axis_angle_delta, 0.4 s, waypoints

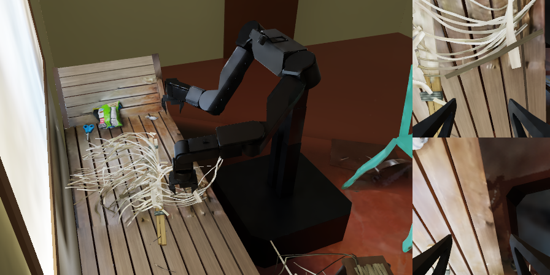R 467 -419 114, 0 0 -100, -97 26 0, 72. L 641 252 151, -4 -14 -99, -97 25 0, 63. Base. Camera 998 1373 1216, -31 -76 -56, -93 38 0

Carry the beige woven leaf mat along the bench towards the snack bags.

right position: 0.0 0.0 0.0; gripper: 7.2
left position: 0.0 0.0 0.0; rotation: -0.94 0.21 -0.25 0.1; gripper: 6.3
base: 1.9 0.8 0.3
